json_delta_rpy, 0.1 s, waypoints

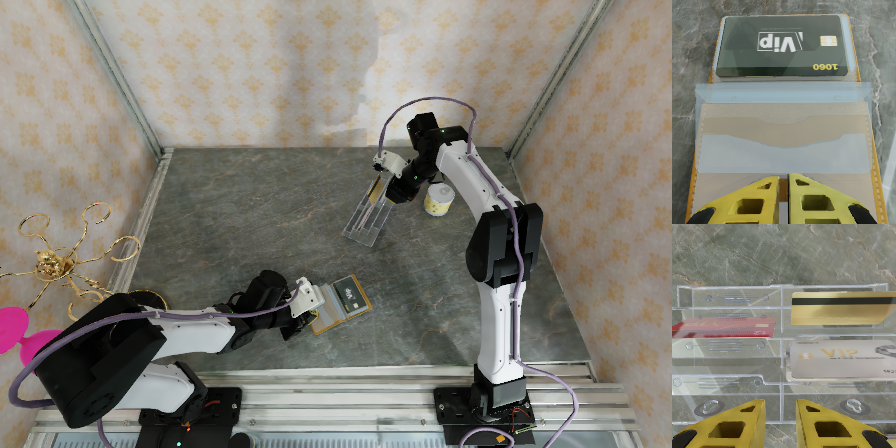R 477 -138 119, 19 36 -92, 89 -46 0, 12. L 202 57 17, 32 -67 -66, -90 -43 -1, 0. Camera -100 21 829, 56 -2 -83, 0 -100 2

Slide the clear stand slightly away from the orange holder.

{"right": {"position": {"x": 0.3, "y": 0.2, "z": 16.6}, "rotation": {"roll": 0.1, "pitch": 0.6, "yaw": 0.5}, "grip": 0.12}, "left": {"position": {"x": -5.9, "y": 7.8, "z": -11.4}, "rotation": {"roll": 3.0, "pitch": 2.3, "yaw": 1.0}}}
